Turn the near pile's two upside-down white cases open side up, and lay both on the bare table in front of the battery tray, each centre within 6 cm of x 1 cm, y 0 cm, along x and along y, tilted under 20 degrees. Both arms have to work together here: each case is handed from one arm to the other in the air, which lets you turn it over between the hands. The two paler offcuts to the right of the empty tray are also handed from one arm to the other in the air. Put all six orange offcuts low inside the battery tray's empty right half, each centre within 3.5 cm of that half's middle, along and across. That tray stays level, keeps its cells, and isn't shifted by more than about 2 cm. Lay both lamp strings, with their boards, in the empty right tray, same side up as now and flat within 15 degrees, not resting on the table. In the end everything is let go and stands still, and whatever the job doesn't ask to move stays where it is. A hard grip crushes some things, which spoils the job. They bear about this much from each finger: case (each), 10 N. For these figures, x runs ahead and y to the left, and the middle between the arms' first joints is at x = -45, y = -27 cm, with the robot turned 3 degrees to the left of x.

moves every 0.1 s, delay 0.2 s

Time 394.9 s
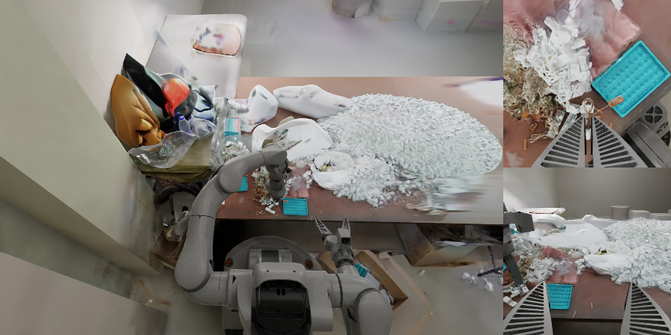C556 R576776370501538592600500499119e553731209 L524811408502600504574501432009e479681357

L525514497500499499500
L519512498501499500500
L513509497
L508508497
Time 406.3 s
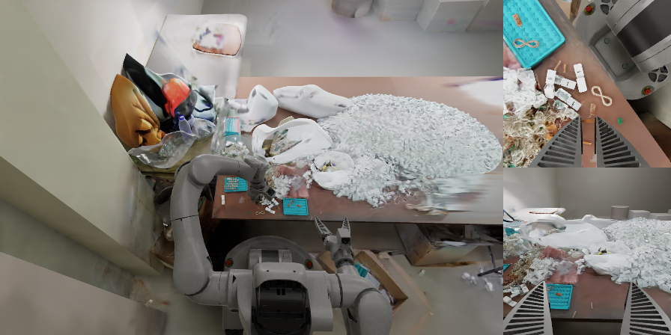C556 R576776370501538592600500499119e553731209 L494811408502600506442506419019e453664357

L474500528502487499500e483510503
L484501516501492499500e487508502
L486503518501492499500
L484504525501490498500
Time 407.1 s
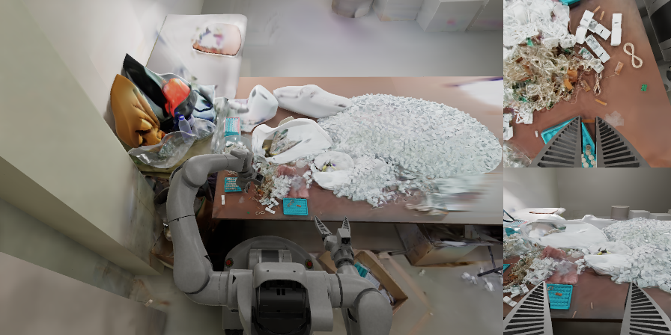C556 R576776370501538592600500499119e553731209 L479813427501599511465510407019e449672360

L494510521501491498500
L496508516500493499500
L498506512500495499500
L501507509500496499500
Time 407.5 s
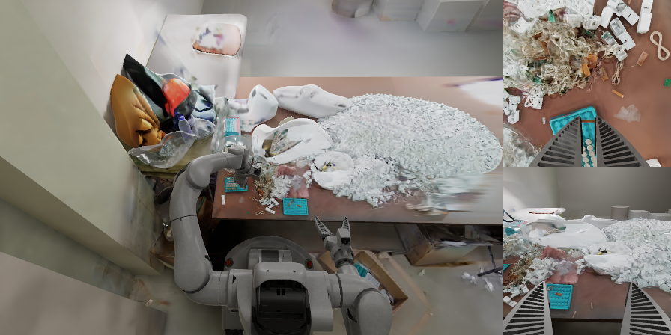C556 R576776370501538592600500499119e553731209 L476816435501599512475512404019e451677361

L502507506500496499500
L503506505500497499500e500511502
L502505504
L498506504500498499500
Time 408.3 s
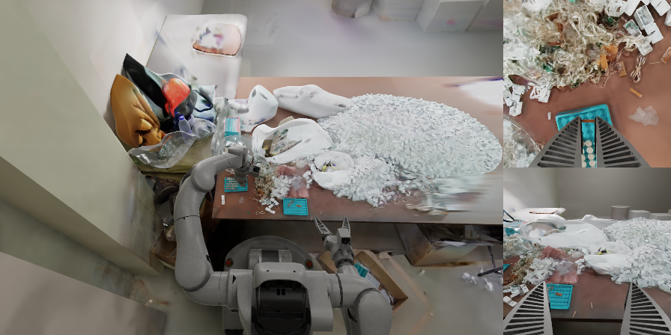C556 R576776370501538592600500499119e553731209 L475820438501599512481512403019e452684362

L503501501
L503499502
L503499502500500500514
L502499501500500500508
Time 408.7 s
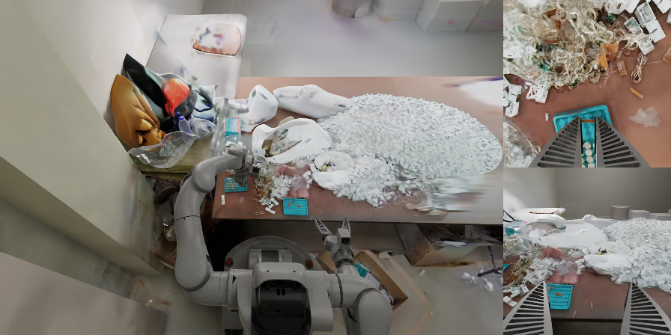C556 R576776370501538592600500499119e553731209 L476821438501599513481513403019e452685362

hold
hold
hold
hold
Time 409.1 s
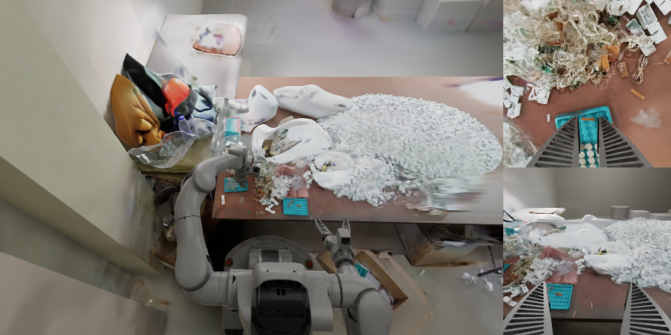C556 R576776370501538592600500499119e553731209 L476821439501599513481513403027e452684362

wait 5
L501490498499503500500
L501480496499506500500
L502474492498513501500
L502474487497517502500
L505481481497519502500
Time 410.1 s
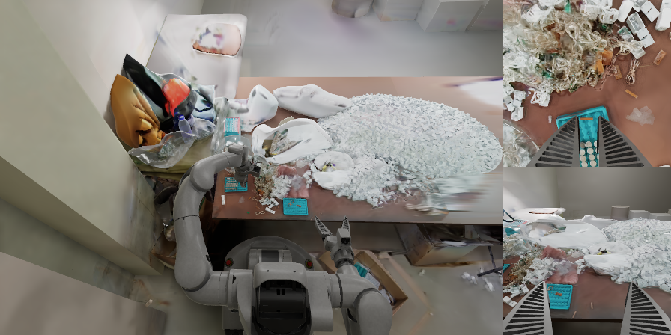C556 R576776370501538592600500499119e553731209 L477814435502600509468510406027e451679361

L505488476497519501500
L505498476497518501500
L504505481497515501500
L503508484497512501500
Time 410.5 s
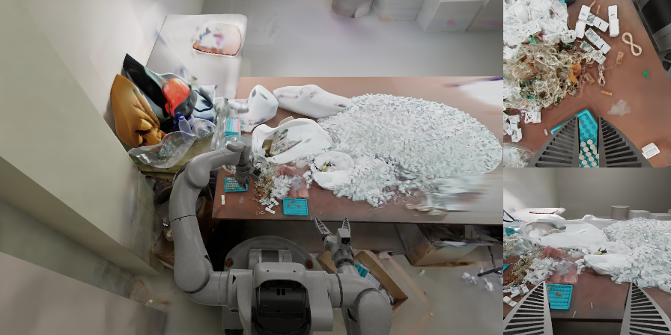C556 R576776370501538592600500499119e553731209 L479810427502600505445505417027e449675360

L501506490498507501500e496504501
L500508492498506501500e496506501
L500510492498506501500
L500510494499505500500
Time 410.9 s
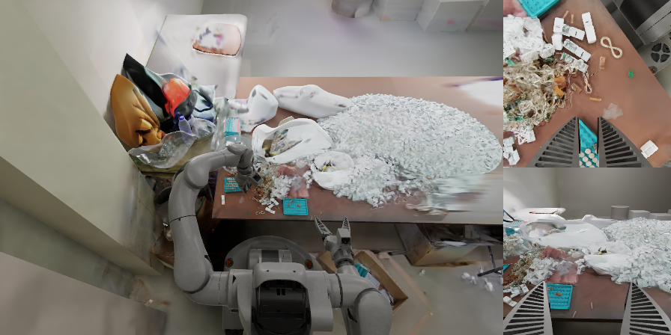C556 R576776370501538592600500499119e553731209 L480813423501600502436502423027e449675361

L500508495499504500500
L499508496499504501500
L498508496499504501500
L498508496499504501500
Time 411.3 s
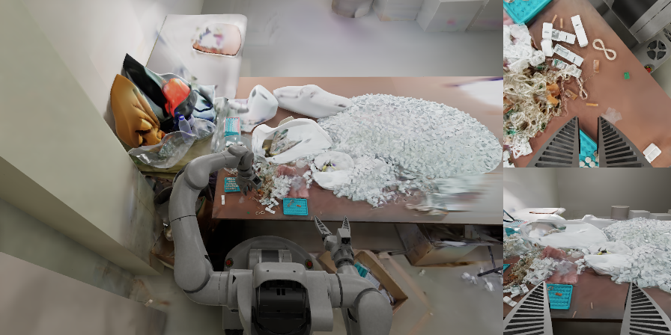C556 R576776370501538592600500499119e553731209 L481815422501600501432502427027e449677361

L498507496499504501500
L499505497
L498504498
L497503499
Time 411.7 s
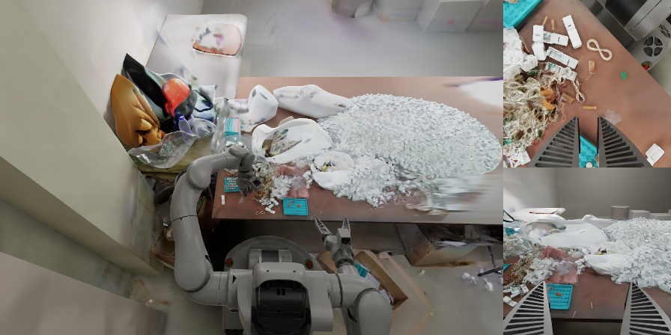C556 R576776370501538592600500499119e553731209 L481817421500600500428501431027e450678361

L497502499
L498502500
L498502500
L499501500
L499501499
hold
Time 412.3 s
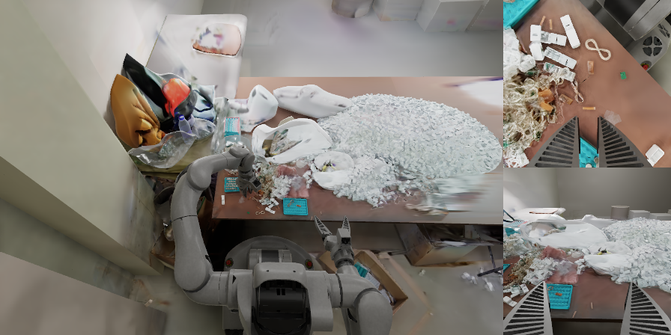C556 R576776370501538592600500499119e553731209 L481817420500600500428500431027e450679361

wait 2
L502506498
L503510497
L503511496
L503509496
L502507497
L500506499
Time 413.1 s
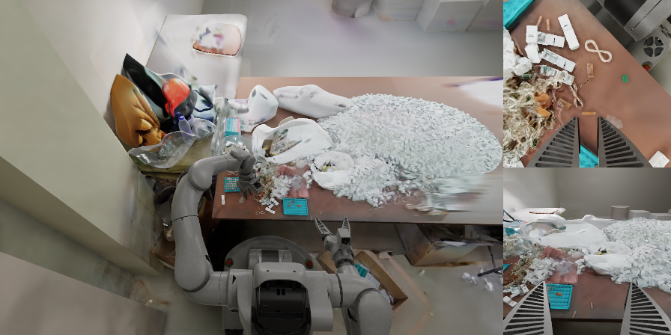C556 R576776370501538592600500499119e553731209 L482821419500600500428500431027e451680362

L499506500
L499506501
L500505501
L499504501
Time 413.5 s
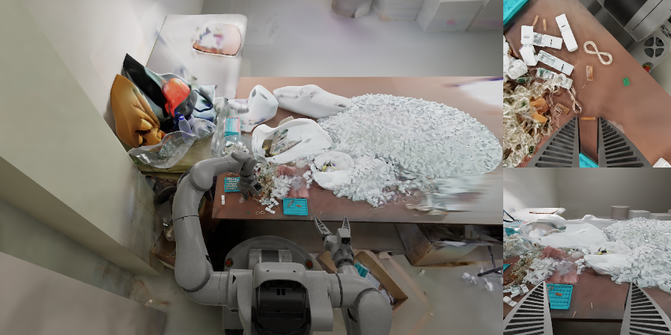C556 R576776370501538592600500499119e553731209 L482823418500600500428500431027e451682362

L499504502
L499503502
hold
hold
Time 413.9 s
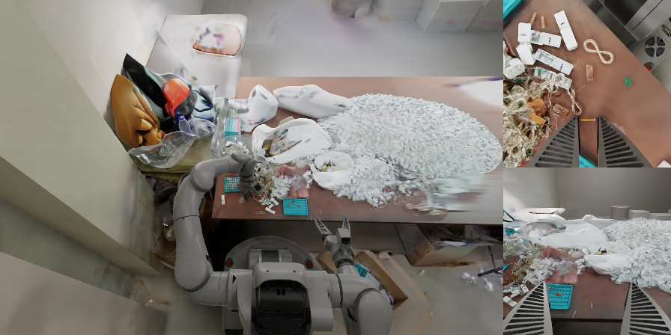C556 R576776370501538592600500499119e553731209 L482824419500600500428500431027e451683362

hold
L500501501500500499495
L500501501500500499495
L500501501500500500495
L501499501500500500495
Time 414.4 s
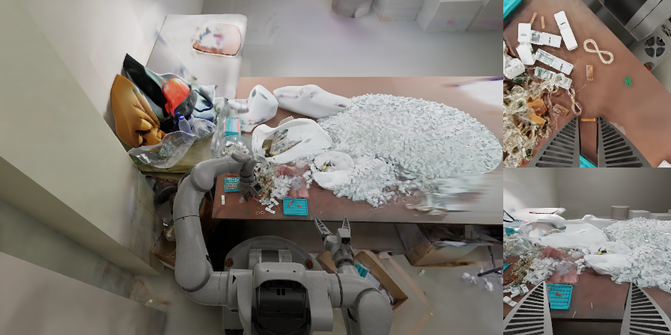C556 R576776370501538592600500499119e553731209 L482824418500600500428500431022e451683362

L500499501500500500495
L500499500500500500495
L500499500500500500495
L501499500500500500495
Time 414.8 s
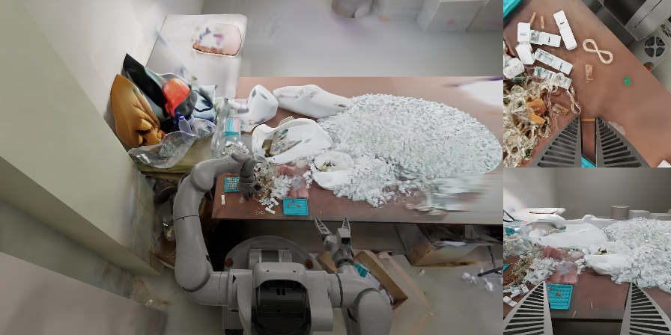C556 R576776370501538592600500499119e553731209 L482824418500600500428500431019e451683362

L501499500500500500509
L500499501
L500499500
L500499500
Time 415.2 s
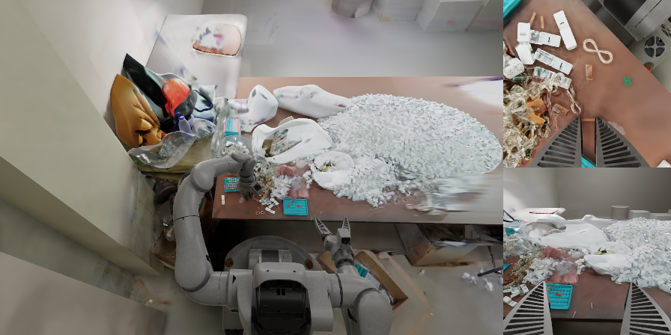C556 R576776370501538592600500499119e553731209 L482824418500600500428500431020e451683362

L501500501
hold
L500494501
L500489500
L497478505502492499500
L494470509503484498500
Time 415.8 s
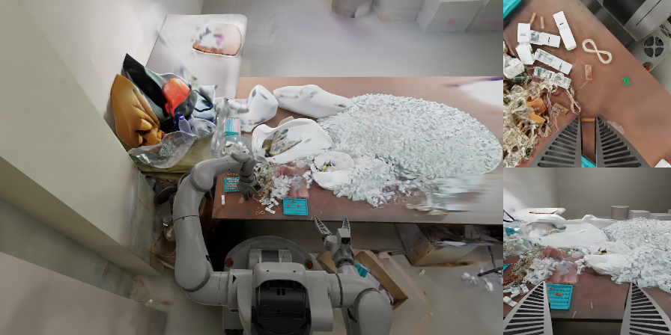C556 R576776370501538592600500499119e553731209 L482821418500600500429500430020e450680361

L490470518504480498500
L487474523505480498500
L485486527504480498500
L486495530504480498500
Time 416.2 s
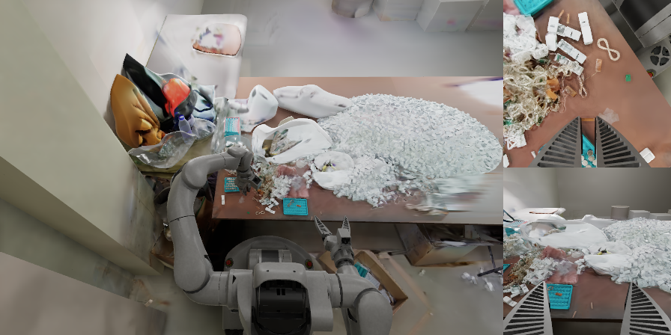C556 R576776370501538592600500499119e553731209 L478811425502600505449506414020e446675360

L490501519502487499500
L493509512501489499500e498513503
L496513513501488499500e500517503
L491516512501488500500
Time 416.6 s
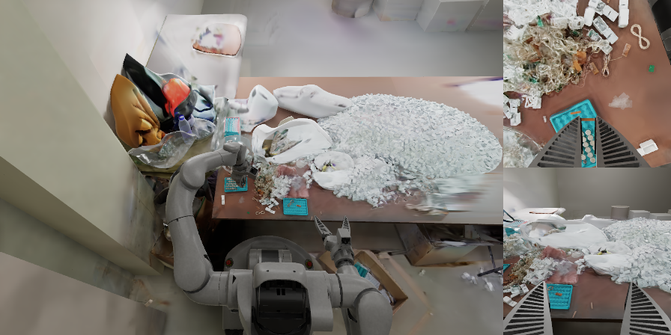C556 R576776370501538592600500499119e553731209 L475811434503600509466510406020e445677361

L493512507501492500500
L497510505501494499500
L499510504501494499500
L499510503500495499500
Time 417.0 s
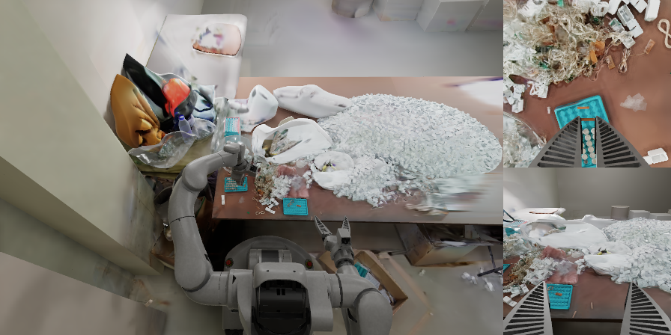C556 R576776370501538592600500499119e553731209 L472815437502599512476512404020e446682362

L501509501500496499500
L501508501500496499500
L501507500
L500507499
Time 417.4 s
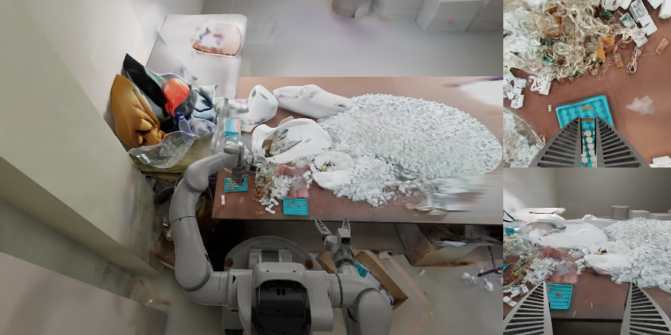C556 R576776370501538592600500499119e553731209 L472818439502599512480512403020e447684362

L501507499
L501506499
L501503499
hold
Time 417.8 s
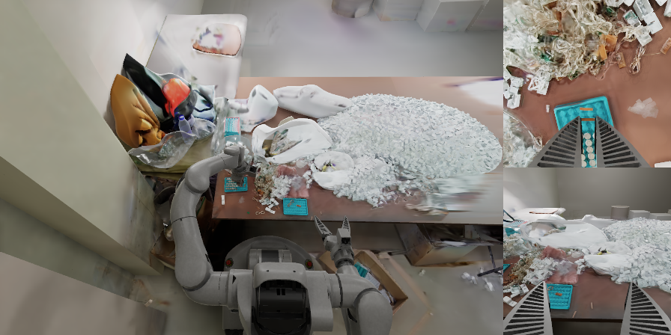C556 R576776370501538592600500499119e553731209 L472820438502599512481512403020e447685362

L501501500500500500514
L501501500500500500507
hold
hold
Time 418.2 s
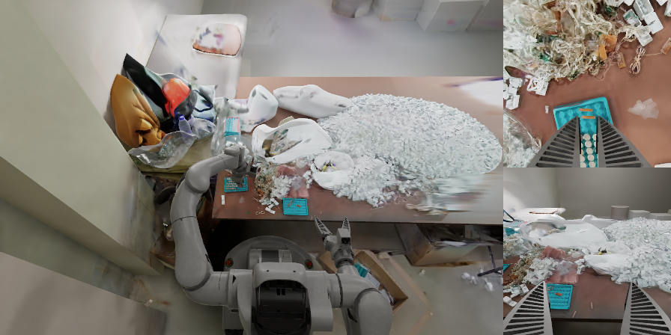C556 R576776370501538592600500499119e553731209 L472820438502599512481512403029e447685362

hold
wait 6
L501491498499501500500
L502481496499502500500
L512472487498507501500
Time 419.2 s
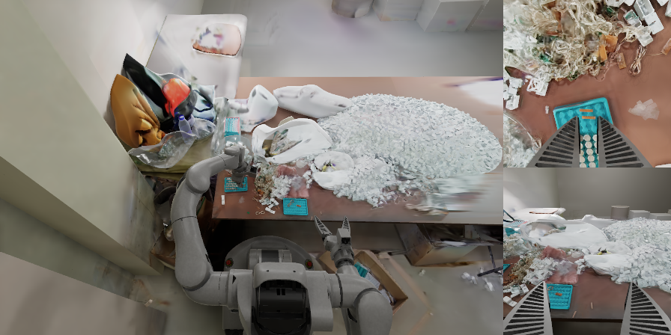C556 R576776370501538592600500499119e553731209 L473819438502599511480512403027e447683362

L518469477496511501500
L521480474496511501495
L518492477497510501495
L515499479497509502500
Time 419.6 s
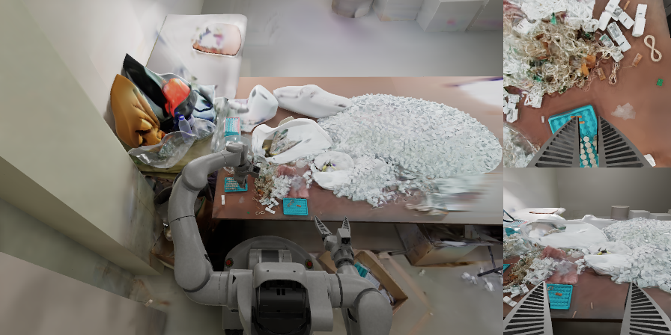C556 R576776370501538592600500499119e553731209 L479811430502600506470507405024e447678361

L509499489499505501500
L507503493499504501500e499503501
L505507494499505501500
L504511492499504501500
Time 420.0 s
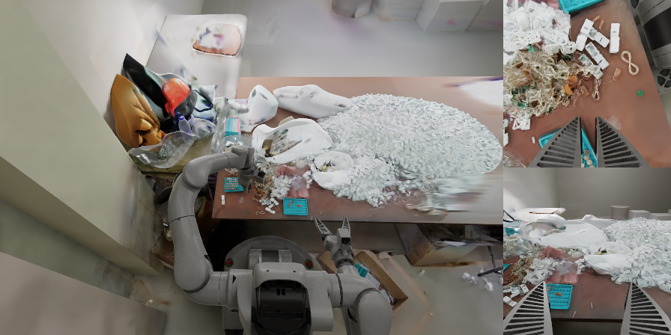C556 R576776370501538592600500499119e553731209 L484811424502600503462504408021e447676361

L503509494499503501500
L503507495499503501500
L502505496499503501500
L501504497
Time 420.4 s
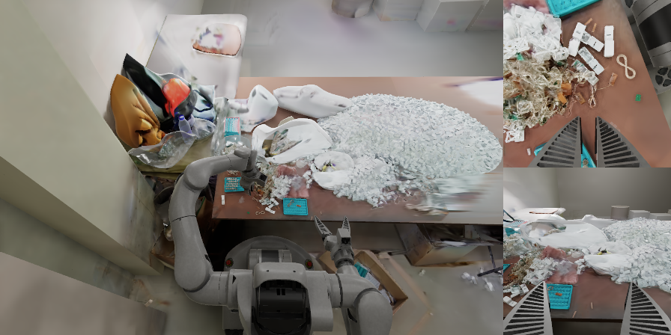C556 R576776370501538592600500499119e553731209 L485815421501600501458501409021e448678361

L501504497500503500500
L501505497
L502505496499503501500
L501503498
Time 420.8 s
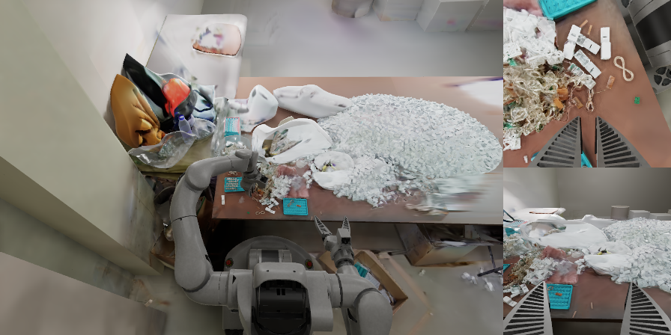C556 R576776370501538592600500499119e553731209 L486817419501600500456501410021e449679361

hold
hold
hold
hold
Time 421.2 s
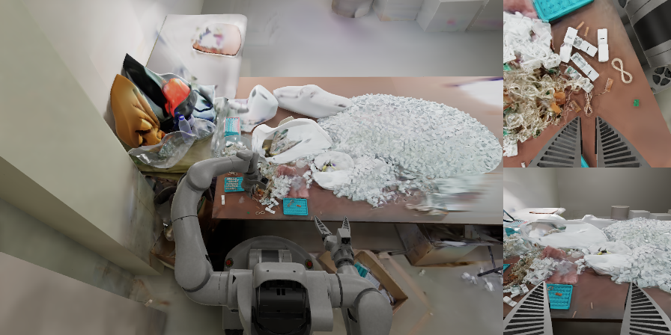C556 R576776370501538592600500499119e553731209 L487817419500600500455500411021e450680362

hold
hold
hold
L502505498500498500500
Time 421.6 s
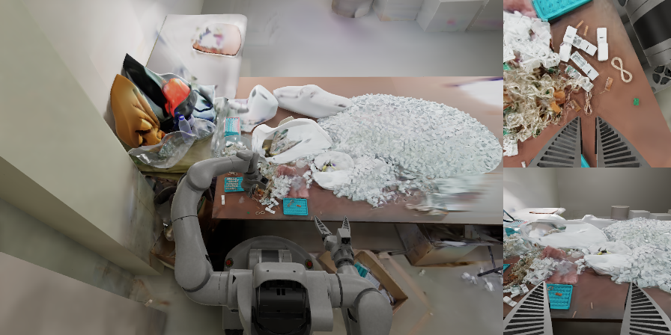C556 R576776370501538592600500499119e553731209 L486817419500600500455500411021e450680362

L504509496500497500500
L505509496500497500500
L506507495500497499500
L505506497
L503506498
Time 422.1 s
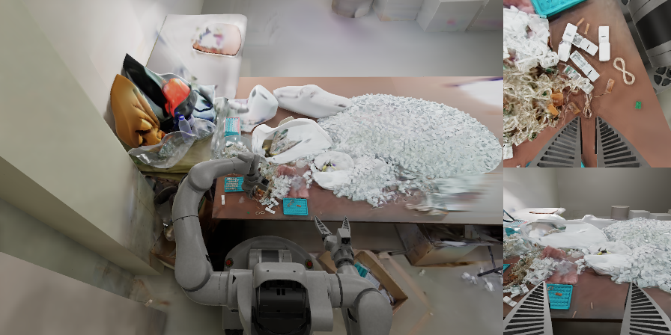C556 R576776370501538592600500499119e553731209 L487820418500600501457500410021e450681362

L502506499
L502505499
L502504500
L501504500
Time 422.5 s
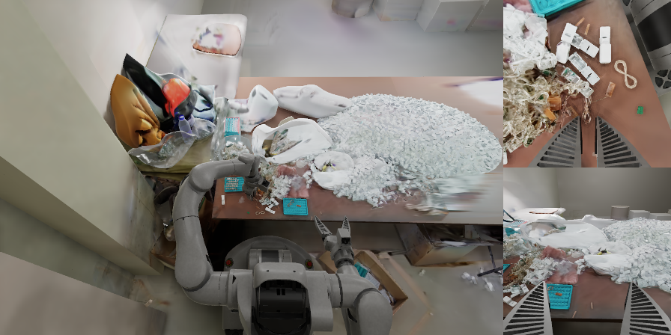C556 R576776370501538592600500499119e553731209 L488823417500600500458500409021e451683362

L501502500500500500495
L501501500500500500495
L501500500500500500495
L501500500500500500495
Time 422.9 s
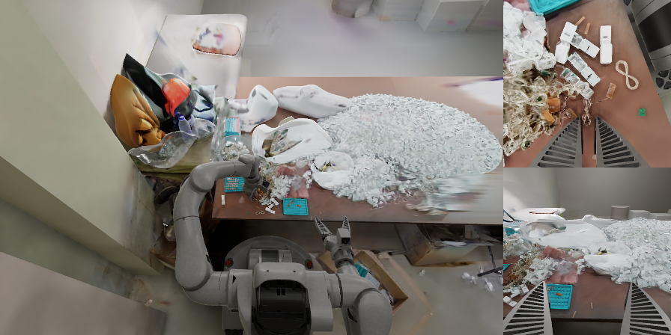C556 R576776370501538592600500499119e553731209 L488824418500600500458500409015e451684362

L500500500500500500495
L500500500500499500495
L500500500500499500495
hold
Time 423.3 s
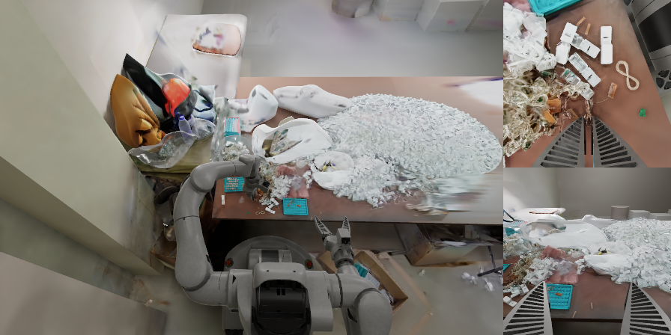C556 R576776370501538592600500499119e553731209 L488824418500600500458500409005e451684362

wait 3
L501500500500500499508
hold
hold
L502500498
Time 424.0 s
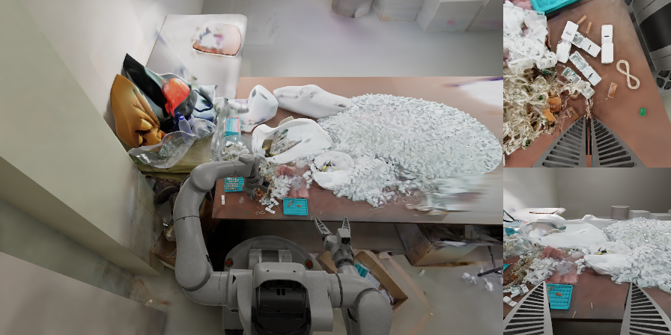C556 R576776370501538592600500499119e553731209 L487824418500600501459500409005e451684362

L502500499
hold
hold
hold
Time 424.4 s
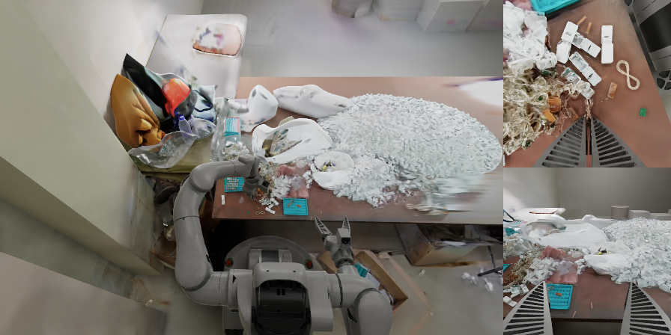C556 R576776370501538592600500499119e553731209 L488824418500600500458501409005e450683362

hold
L497495500
L494491500
L501482499500494500500
L509476497500489501500
L518475496501484501500
L523478494501482501500
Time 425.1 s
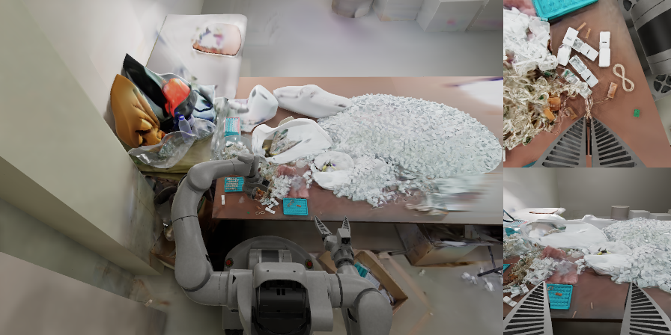C556 R576776370501538592600500499119e553731209 L491817416501600499468500405005e451680362

L525483493501481501500
L527486493501481501500
L528491490500480502500
L528496489500480502500
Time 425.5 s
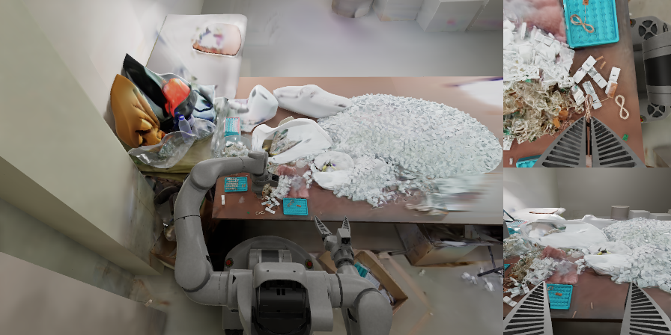C556 R576776370501538592600500499119e553731209 L503810412502600500495500400005e456678361

L528500489500481501500e520516501
L528502488499481501500e522519500
L526507486499480502500
L528509486499480502500
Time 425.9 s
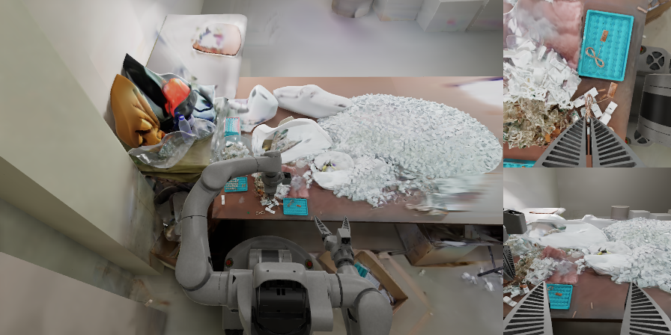C556 R576776370501538592600500499119e553731209 L515808409502600501519500402004e463681361

L500500500500500500500
L500500500500500500500
L502495507502496500500
L503501498500497501500
